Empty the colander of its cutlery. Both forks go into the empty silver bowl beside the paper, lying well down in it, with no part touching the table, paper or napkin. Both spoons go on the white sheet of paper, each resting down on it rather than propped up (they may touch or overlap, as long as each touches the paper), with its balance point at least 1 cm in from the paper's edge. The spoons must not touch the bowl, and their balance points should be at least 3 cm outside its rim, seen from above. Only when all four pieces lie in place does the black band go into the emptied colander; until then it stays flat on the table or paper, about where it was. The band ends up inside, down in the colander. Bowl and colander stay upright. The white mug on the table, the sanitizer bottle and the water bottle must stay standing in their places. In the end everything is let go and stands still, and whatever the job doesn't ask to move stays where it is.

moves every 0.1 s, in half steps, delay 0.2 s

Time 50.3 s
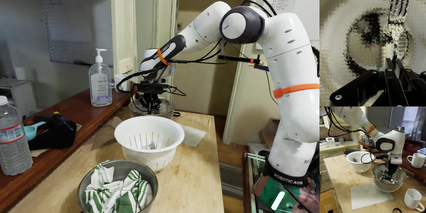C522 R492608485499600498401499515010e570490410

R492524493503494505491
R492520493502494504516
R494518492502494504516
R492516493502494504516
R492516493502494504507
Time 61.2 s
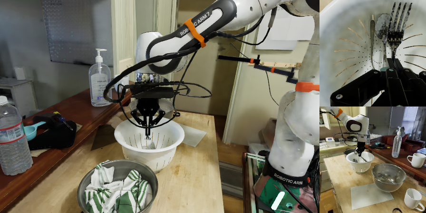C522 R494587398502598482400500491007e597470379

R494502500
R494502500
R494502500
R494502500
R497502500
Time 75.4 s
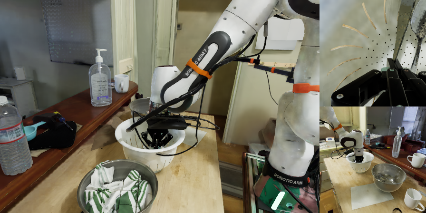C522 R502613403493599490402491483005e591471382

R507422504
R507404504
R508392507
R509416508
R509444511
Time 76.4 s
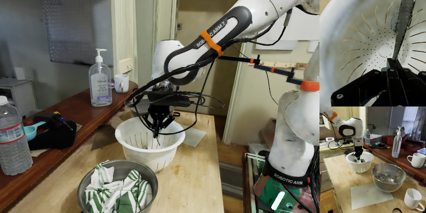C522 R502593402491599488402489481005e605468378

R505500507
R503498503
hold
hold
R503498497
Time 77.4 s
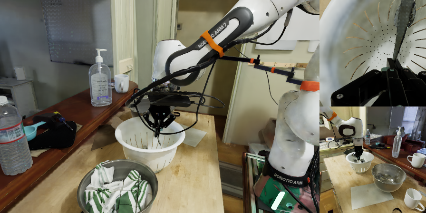C522 R503592404492599490402491483005e606468377

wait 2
R499482502501498498495
R500462503503494497495
R504436511505492494495
R507414519505490494495
R515410537507488492495
R523416550507488492495
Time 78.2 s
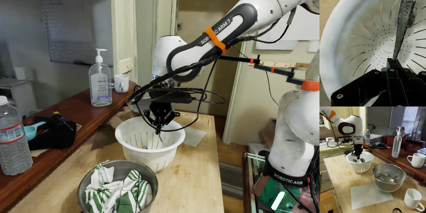C522 R504586405495600492402493479005e609468376

R532436563507486492495
R539454574505484494495
R542474579505482494495
R544486584505482494495
R544492584504482493495
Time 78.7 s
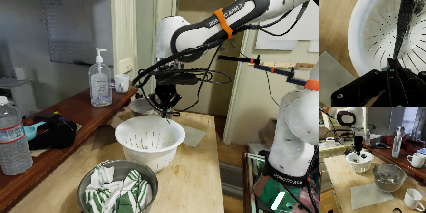C522 R510575414499600497403498474005e615468374

R544496584504482493495
R544496584505482494495
R544496584505480494495
R544496584505480494495
R544496584505480494495
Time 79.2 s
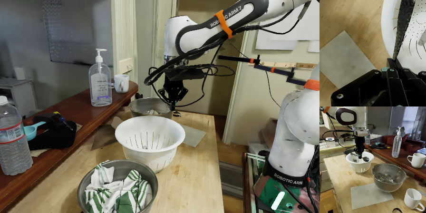C522 R520574431503600502406504466005e617468375

R544498584505482494495
R544500584505482494495
R542508585507482495495
R540516585507480495495
R537528585507480495495
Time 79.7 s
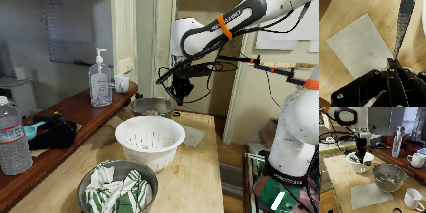C522 R529574444507600506409509460005e618468376

R532542584508480497495
R528558580508480497495
R526568576508480497495
R523578571508480497495
R520582568508480497495
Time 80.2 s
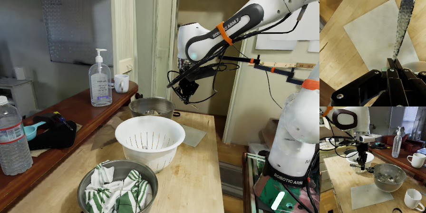C522 R539579459510599513413515452005e616468378

R518588564508480497495
R518590561510480498495
R517592560510480498495
R518592558510480498495
R513596552507484498495
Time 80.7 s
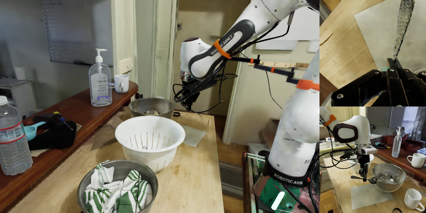C522 R544592468511598519418519447005e610469384

R510598546505486497495
R505596537504488498495
R500590527503492500495
R497580521
R495556517
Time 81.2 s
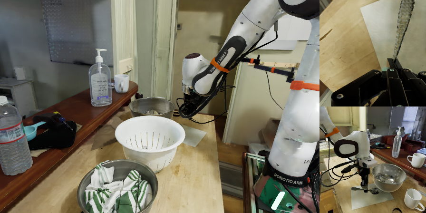C522 R548609475511597523422523442005e601471392

R494546516
R493538517
R493536517
R494534519
R495534517
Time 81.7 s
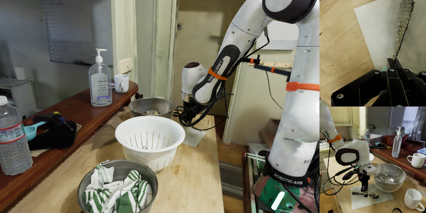C522 R548617475511597523422522441005e595473397

R494532519
R494532519
R494530519
R494524519
R493518520
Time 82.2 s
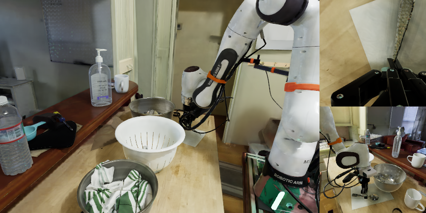C522 R548620474511597523422522441005e593474399

R493512520
R493510520
R493510520503498500514
R493510520503498500510
R494510516503498500509
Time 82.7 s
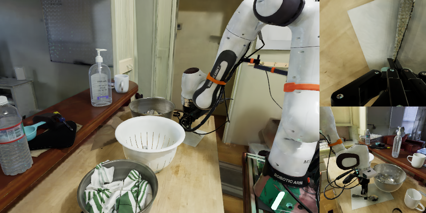C522 R548622474510597523422522441005e591475400

R495508512
R496506505
R497502500
hold
R498498496
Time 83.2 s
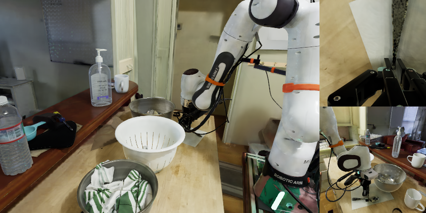C522 R548623477510597524423523441015e590476401

R501498496
hold
R503498497
R504498498
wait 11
R500480497
R500462497
R495434490498500499516
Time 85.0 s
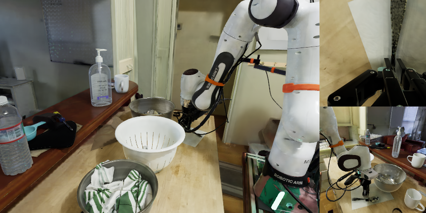C522 R547623477510597524423523441015e590476401

R492414482498500499516
R482404469493502499513
R476404458490506499500
R471410448486508501500
R470414447486510501500
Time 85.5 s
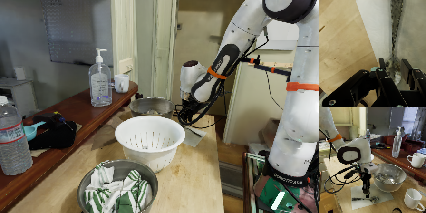C522 R546610476511596524421523443031e597472394

R465416448486510501500
R463418451486510501500
R457420449487510502500
R454424446487510502500
R451430441487512502500
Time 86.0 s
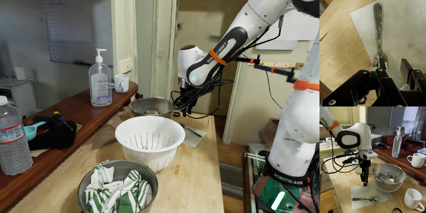C522 R542596468512598518418520447031e606469386

R446434437486514501500
R442444430486514501500
R437450429487514502500
R434460424487514502500
R434466421487516502500
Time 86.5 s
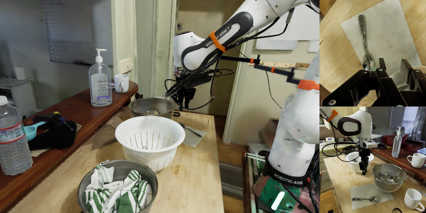C522 R535584457512599511414516451031e611468381

R432476419486516501500
R431482418485516502500
R429488417486514504500
R428494418486514504500
R428498415486514501500
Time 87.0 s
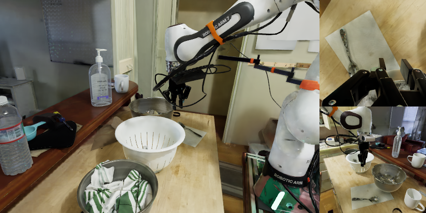C522 R524579442511599504410512458031e611468379

R428500415486516501500
R425502416486516501500
R424502417486516501500
R424504417485514502500
R422504416485514502500
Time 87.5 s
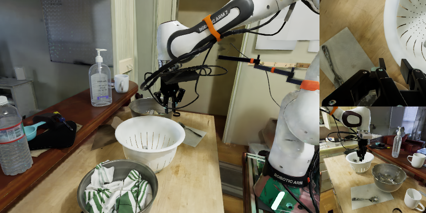C522 R515578428509600499407508465031e609468379

R424514417483514501500
R424522417484516500500
R427540423484516500500
R429554427485516502500
R432570435486516504500
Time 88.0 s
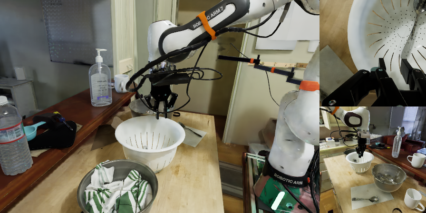C522 R505580414507599492404505471031e604469379

R435582443486516507500
R444590451488514505500
R455596455489512504500
R465596461492508503500
R471588466495506503500
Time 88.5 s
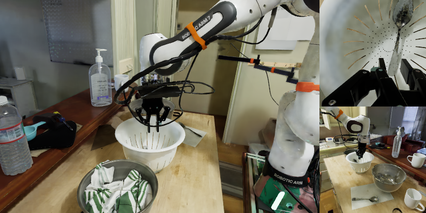C522 R498592405505599486402502478031e596470381

R475576470495506503500
R479552476495506503500
R479544479495506503500
R480538480495504503500
R480536480496504505500
